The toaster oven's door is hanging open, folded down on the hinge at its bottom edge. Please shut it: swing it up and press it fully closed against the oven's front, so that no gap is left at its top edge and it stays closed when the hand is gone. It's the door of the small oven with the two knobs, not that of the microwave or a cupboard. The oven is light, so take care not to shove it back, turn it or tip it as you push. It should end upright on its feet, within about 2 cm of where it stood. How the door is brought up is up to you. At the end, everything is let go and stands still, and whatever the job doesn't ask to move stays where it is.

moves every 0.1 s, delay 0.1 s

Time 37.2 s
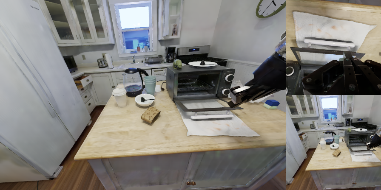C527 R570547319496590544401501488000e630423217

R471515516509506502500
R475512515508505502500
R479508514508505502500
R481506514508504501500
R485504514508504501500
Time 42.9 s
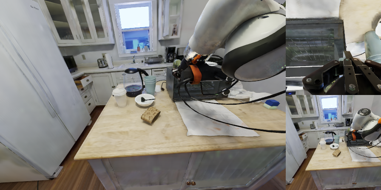C527 R544541375499575566400498501000e586434247

R501496510497498498500
R501496509497498498500
R501495508497498498500
R501495508497498498500
R501495508497498498500
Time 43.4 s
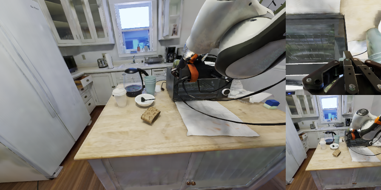C527 R544541380499575566400499500000e586435251

R501495507497498498500
R501495504498499498500
R501494501498499498500
R500495499498499498500
R500495498498499498500
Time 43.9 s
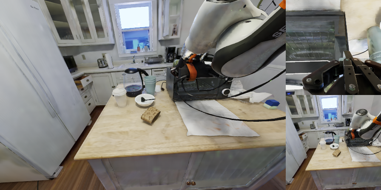C527 R544541382499575566400499500000e586435253

R501495498497499498500
R501495498497499498500
R501495498498499498500
R501496498
R501498498
hold
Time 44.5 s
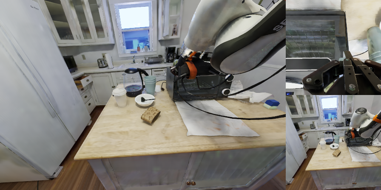C527 R544540382500576565400500499000e587434253

hold
hold
hold
hold
hold
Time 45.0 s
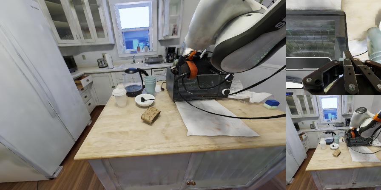C527 R544539382500576564400501499000e588434254

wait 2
R501502503500500501500
R501502506
R501501506
R500501509
R498500511
R496499513
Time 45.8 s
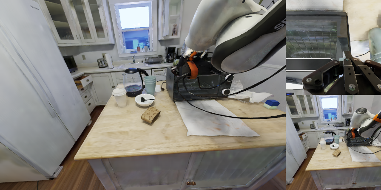C527 R546540383501577564400501500000e588434254

R495498515
R495497516
R496498516
R496498516
R496498516
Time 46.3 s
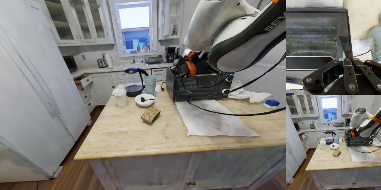C527 R546540386500577564400501500000e588434257

R496499513
R496499510
R496499508
R497500507
R497500507
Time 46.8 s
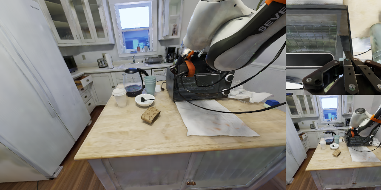C527 R545540388500577564400500499000e588434259

R497500507
R498501506
R499501505
R500500500
R500500500500500500500
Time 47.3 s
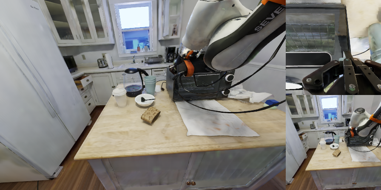C527 R544540388499577564400500498000e588434259

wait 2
R500493487
R500486474
R501485470
R503476453
R507469443
R508475449498502501500
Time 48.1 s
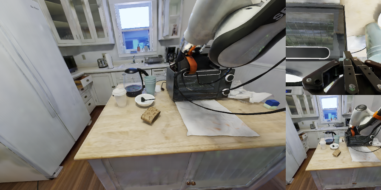C527 R543535384499575566400501497000e589433253

R511474448497502502540
R512484461496502502540
R515477460497502502540
R513483467497501502540
R515471463497501501540
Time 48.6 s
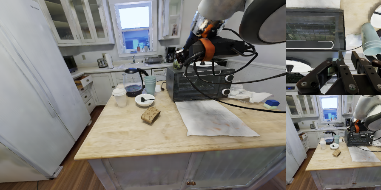C527 R546520369499575566400501498028e601426237

R518460460497500500540
R515468468497500500540
R510480478499500500537
R508495486500501500527
R509503492499501499518
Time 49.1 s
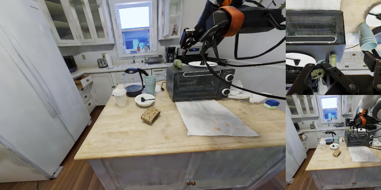C527 R548508360498576565400499498076e612424227

R509504494499501499508
R508503495
R505502495
R503501495
R501500497
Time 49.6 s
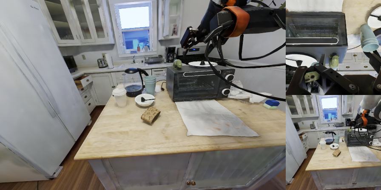C527 R550510358499577564400500498088e612424225

hold
hold
hold
hold
hold
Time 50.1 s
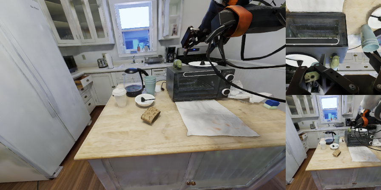C527 R551509358499577564400500498088e613424224

hold
hold
hold
hold
hold
